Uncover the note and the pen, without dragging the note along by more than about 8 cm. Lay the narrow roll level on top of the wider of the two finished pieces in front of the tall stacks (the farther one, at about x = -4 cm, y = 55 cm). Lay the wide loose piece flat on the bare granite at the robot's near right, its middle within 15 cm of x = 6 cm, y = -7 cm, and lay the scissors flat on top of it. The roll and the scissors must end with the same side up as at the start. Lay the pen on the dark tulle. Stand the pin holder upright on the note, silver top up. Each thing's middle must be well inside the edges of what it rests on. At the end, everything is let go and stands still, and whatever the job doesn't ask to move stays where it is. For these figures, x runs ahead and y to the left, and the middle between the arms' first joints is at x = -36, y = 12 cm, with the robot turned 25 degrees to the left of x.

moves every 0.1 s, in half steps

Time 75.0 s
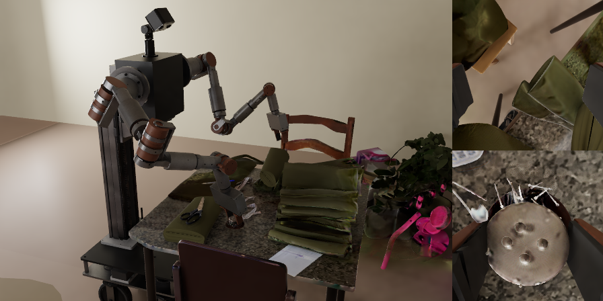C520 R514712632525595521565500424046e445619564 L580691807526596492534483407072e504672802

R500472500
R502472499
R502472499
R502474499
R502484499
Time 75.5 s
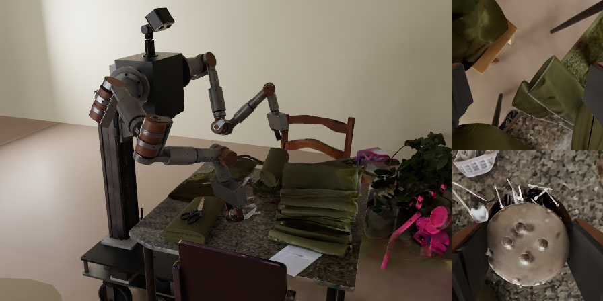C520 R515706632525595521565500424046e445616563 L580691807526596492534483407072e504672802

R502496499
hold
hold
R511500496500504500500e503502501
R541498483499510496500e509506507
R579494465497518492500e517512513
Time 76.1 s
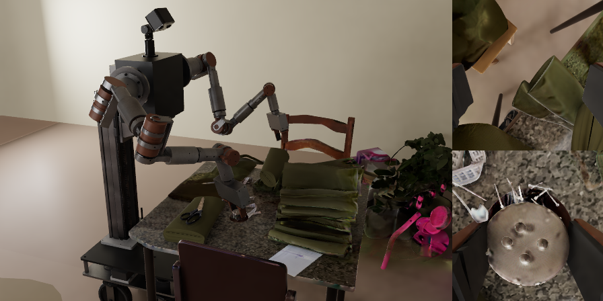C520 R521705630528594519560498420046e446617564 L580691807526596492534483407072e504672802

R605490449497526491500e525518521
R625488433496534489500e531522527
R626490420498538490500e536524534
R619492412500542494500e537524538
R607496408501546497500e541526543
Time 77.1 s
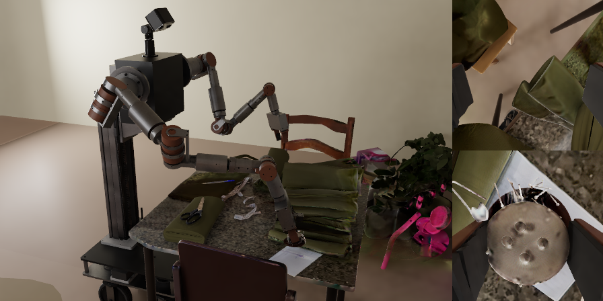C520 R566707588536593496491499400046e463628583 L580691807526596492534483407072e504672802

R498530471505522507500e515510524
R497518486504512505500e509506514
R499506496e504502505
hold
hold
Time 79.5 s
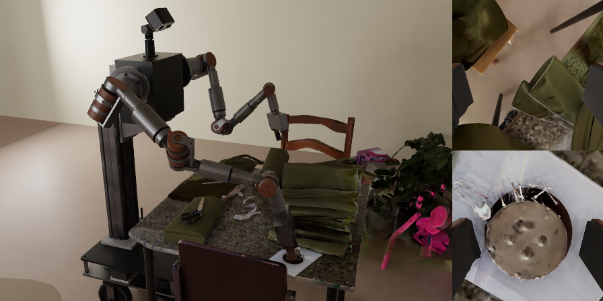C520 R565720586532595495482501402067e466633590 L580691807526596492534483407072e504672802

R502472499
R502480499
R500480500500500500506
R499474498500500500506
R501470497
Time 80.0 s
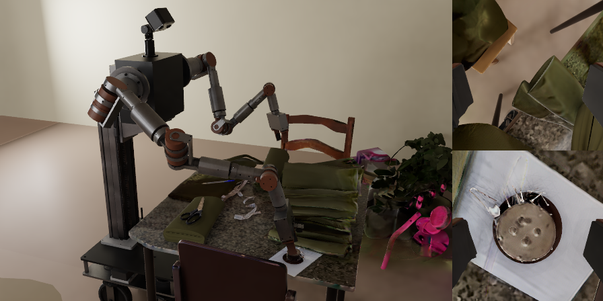C520 R565714586532595495483501402072e465630587 L580691807526596492534483407072e504672802

R502480499
R502490499
hold
hold
hold
R496492499e492498490
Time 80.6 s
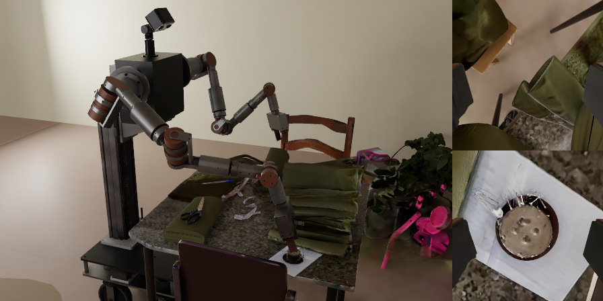C520 R565711586532595495483501402072e464629585 L580691807526596492534483407072e504672802

R487470498501500497500e479492471
R471450498e463482450
R451442499e452476439
R437444504e447474436
R436458504e451476448
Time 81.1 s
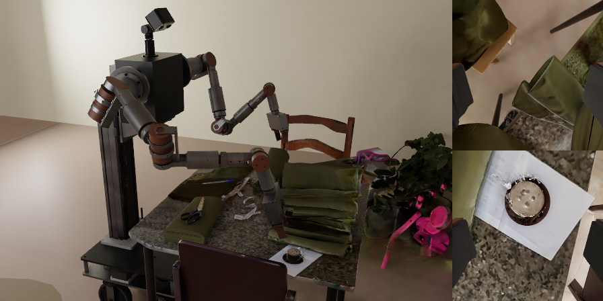C520 R554698587534594496482502402072e455624574 L580691807526596492534483407072e504672802

R454478502499500503500e469484467
R480492499e490492489
hold
hold
hold
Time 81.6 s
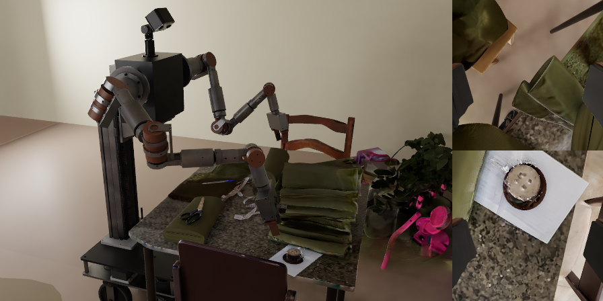C520 R549696587532595495482501402072e452623570 L580691807526596492534483407072e504672802

hold
hold
hold
hold
hold
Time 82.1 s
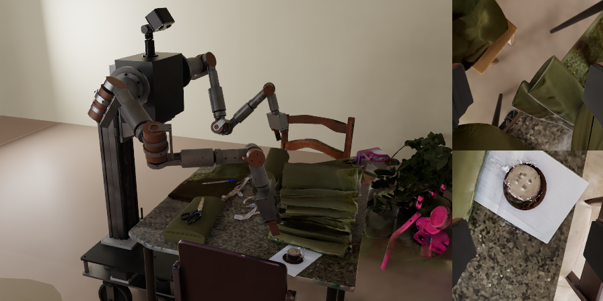C520 R549696587532595495482501402072e452623570 L580691807526596492534483407072e504672802

hold
hold
hold
hold
hold
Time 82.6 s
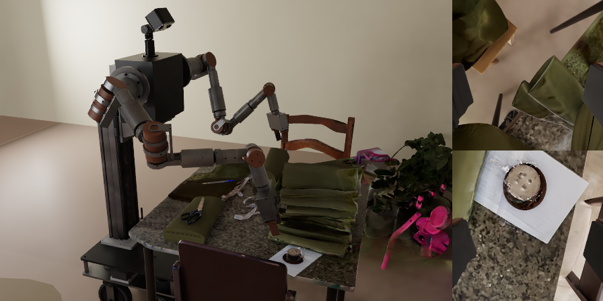C520 R549696587532595495482501402072e452623570 L580691807526596492534483407072e504672802

done
